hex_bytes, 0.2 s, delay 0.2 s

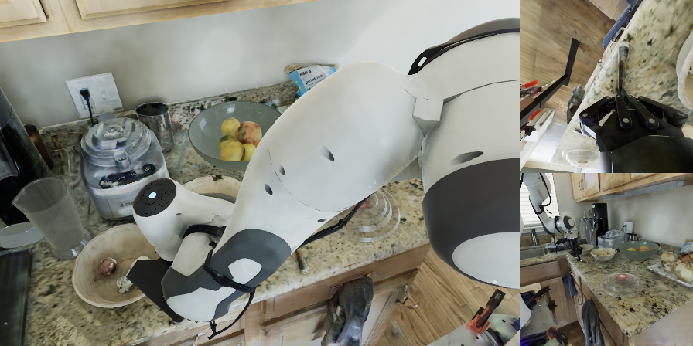R -113 725 399, 11 98 13, -78 1 63, 7. Camera 741, 0 69 72, 100 0 0

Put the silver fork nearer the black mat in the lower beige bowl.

7E680F6957FA8027F7FF2
